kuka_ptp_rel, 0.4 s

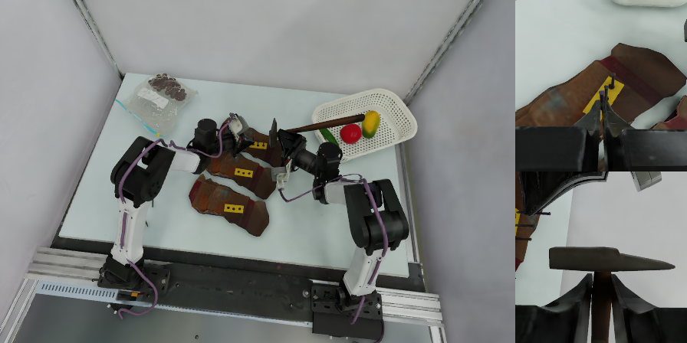R joints 16 111 48 56 -44 -94, 451 -76 164, 49 87 -9, 5 7 100, 20. L joints -21 129 68 44 35 11, 487 23 63, 53 -81 -23, -84 -54 -2, 2. Camera -91 -43 955, 46 3 -89, 10 -99 2

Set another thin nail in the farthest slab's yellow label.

R: GRIP(0.0)
L: PTP_REL {A1 0.03, A2 0.09, A3 -0.03, A4 0.11, A5 0.03, A6 0.01}
L: GRIP(0.0)
